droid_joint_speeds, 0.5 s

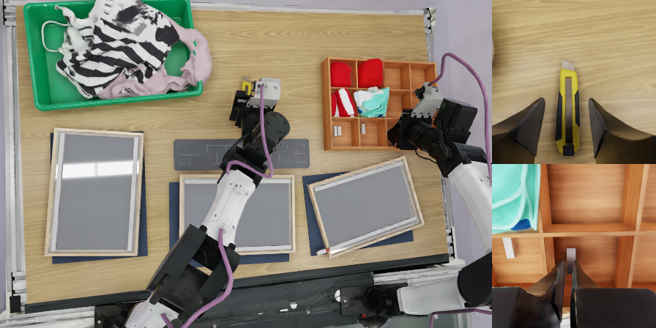R joints -8 112 78 -26 -5 -7, 442 -360 33, 48 1 -87, 0 -100 -1, 9. L joints -34 128 82 18 -27 -14, 524 38 48, 91 -6 -42, -6 -100 1, 47. Camera 304 199 864, 7 -18 -98, -2 -98 18

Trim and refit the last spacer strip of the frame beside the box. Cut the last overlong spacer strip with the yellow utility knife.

[0.00, 0.00, 0.00, 0.00, -0.01, 0.00, 0.74, 0.00, 0.00, 0.01, 0.00, 0.00, 0.00, 0.50]
